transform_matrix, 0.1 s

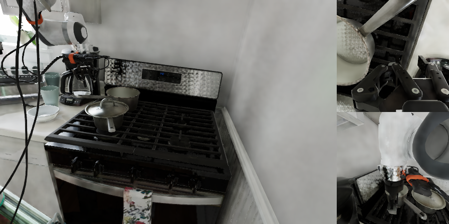R 596 158 164, 9 -8 -99, -48 87 -11, 40. Camera -107 -603 480, 85 34 -41, 41 -91 10
matrix: -0.872 -0.481 0.087 0.596 -0.488 0.869 -0.083 0.158 -0.036 -0.115 -0.993 0.164; gripper: 0.040

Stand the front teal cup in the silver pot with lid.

matrix: -0.880 -0.467 0.089 0.564 -0.470 0.882 -0.022 0.183 -0.068 -0.061 -0.996 0.172
